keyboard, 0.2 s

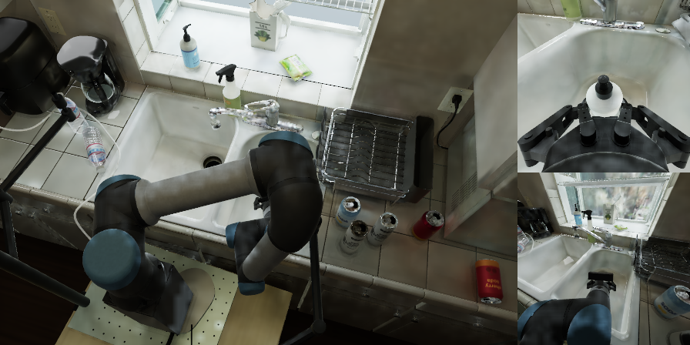R 42 1253 627, -3 64 76, 100 0 4, 51. Camera 1210, 0 86 50, 100 0 0

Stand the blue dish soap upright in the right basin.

> z34
